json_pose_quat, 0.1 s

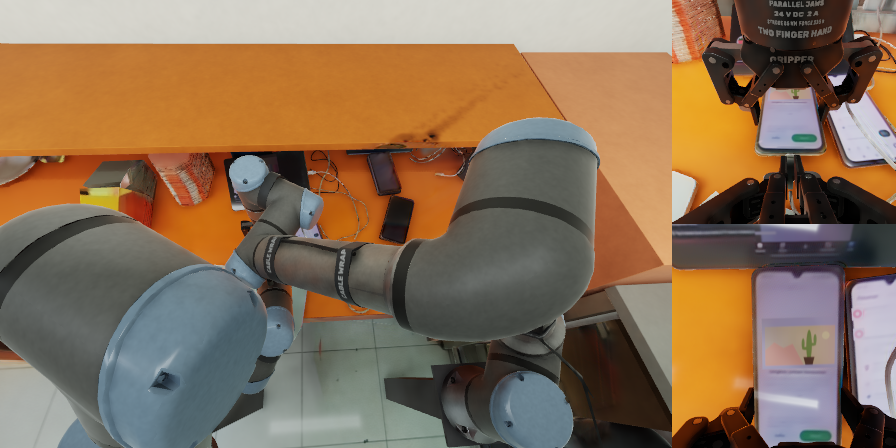R 446 134 21, 4 0 -100, 16 -99 0, 80. L 374 123 34, 75 12 -65, 16 -99 0, 10. Camera 71 -7 759, 48 -5 -87, -6 -100 3
{"right": {"position": [0.446, 0.134, 0.021], "rotation": [0.001, -0.997, -0.079, -0.020], "gripper": 0.080}, "left": {"position": [0.374, 0.123, 0.034], "rotation": [0.035, -0.904, -0.072, -0.420], "gripper": 0.010}}

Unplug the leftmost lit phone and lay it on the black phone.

{"right": {"position": [0.449, 0.135, 0.024], "rotation": [0.002, -0.997, -0.079, -0.024], "gripper": 0.067}, "left": {"position": [0.355, 0.121, 0.036], "rotation": [0.035, -0.904, -0.072, -0.419], "gripper": 0.000}}
